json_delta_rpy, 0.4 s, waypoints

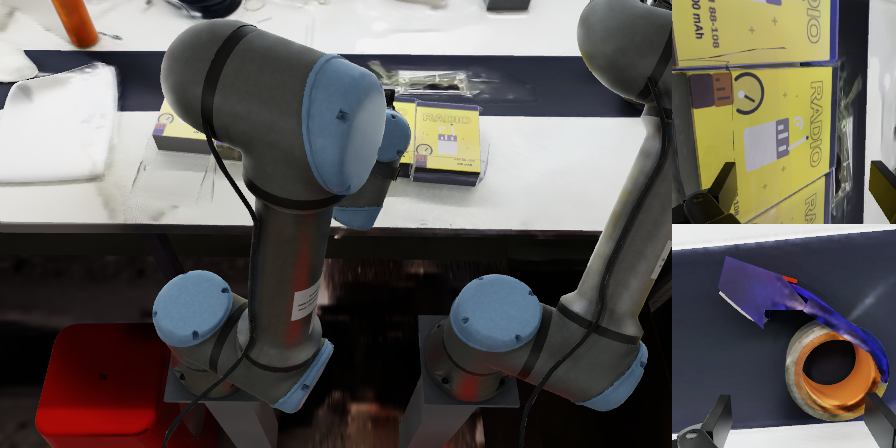R 669 -660 98, 0 1 -100, -6 -100 -1, 87. L 452 -79 116, 70 -5 -71, 71 -6 70, 87. Camera -330 9 997, 53 0 -85, 1 -100 0

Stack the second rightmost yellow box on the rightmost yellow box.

{"right": {"position": {"x": 39.2, "y": 181.7, "z": -10.1}, "rotation": {"roll": 2.4, "pitch": 3.6, "yaw": 0.0}}, "left": {"position": {"x": 0.2, "y": 0.0, "z": 0.1}}}
